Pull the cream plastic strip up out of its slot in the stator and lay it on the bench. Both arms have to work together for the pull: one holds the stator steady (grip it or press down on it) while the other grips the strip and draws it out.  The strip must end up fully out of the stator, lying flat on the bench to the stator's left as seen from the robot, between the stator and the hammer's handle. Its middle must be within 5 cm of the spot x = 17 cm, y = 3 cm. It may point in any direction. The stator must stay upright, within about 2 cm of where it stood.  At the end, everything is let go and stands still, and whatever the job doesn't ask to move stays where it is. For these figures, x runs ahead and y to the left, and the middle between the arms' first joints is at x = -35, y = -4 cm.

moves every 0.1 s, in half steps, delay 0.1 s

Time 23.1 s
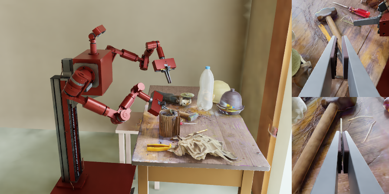C520 R544702708581557516485545412001e458678636 L542658746528579445411500454005e496634838

R500524504
R500524502
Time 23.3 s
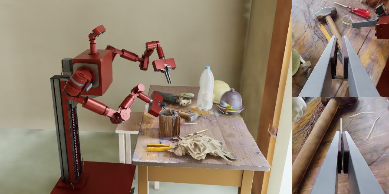C520 R544703709581556516486545412001e457678637 L542658746528579445411500454005e496634838

R500520500e503500492 Le503514490
R500516500e505500491 Le503516488
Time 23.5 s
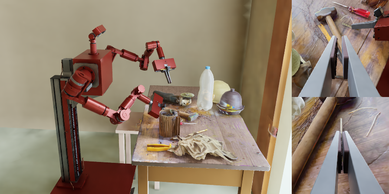C520 R544706709581556516486546412001e457679637 L542658746528579445411500454005e496634837

R498510500
hold
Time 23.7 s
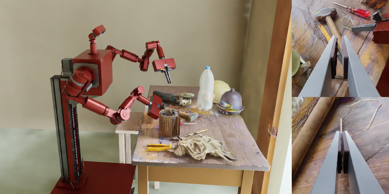C520 R543708710581557516486545412001e457679636 L542658746528579445411500454005e496635836

hold
hold
R500500500500500500514
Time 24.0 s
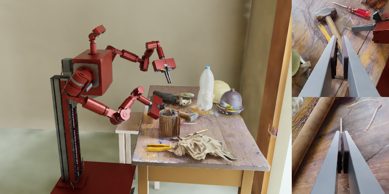C520 R543708710581557516486545412001e457679636 L542658746528579445411500454005e496636836

R500500500500500500509
hold
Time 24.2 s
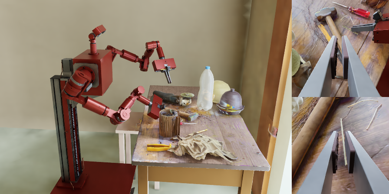C520 R543708710581557516486545412010e457679636 L542658746528579445411500454005e496636836

hold
hold
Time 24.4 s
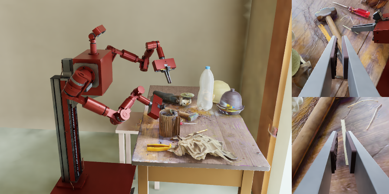C520 R543708710581557516486545412010e457679636 L542658746528579445411500454005e496636836

hold
hold
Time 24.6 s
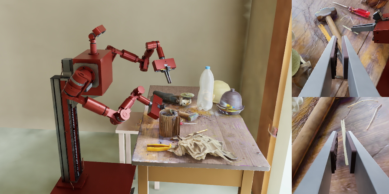C520 R543708710581557516486545412010e457679636 L542658746528579445411500454005e496636836

R500498500500500500512
R500498500500500500512
